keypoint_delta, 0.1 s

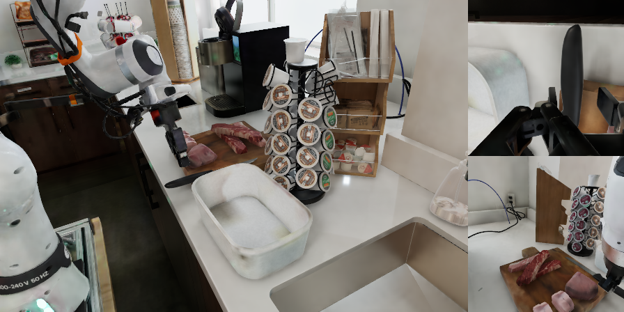R -171 430 726, 26 88 -40, -37 47 80, 47. Camera 512, -4 50 87, 100 8 0

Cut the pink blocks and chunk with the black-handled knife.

R495512496505493492502501497
